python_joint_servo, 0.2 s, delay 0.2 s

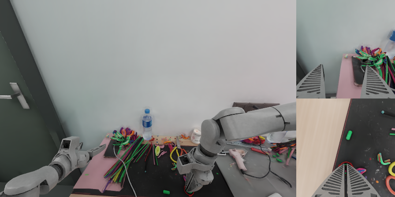R joints 52 -62 -125 -141 34 -56 37, 330 -156 19, -2 12 -99, 98 19 0, 3. L joints 82 11 -22 -145 -16 53 -13, 500 320 96, 88 -8 -47, -9 -100 0, 119. Base. Camera 42 27 615, 89 0 -46, 0 -100 0
right.servo_j([0.909, -1.080, -2.190, -2.459, 0.601, -0.981, 0.643])
right.gripper.move(0.003)
left.servo_j([1.431, 0.195, -0.383, -2.525, -0.278, 0.925, -0.227])
left.gripper.move(0.119)
base.move(0.000, 0.000, 0.000)

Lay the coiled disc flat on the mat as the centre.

right.servo_j([0.918, -1.083, -2.180, -2.477, 0.618, -0.997, 0.644])
right.gripper.move(0.001)
left.gripper.move(0.118)
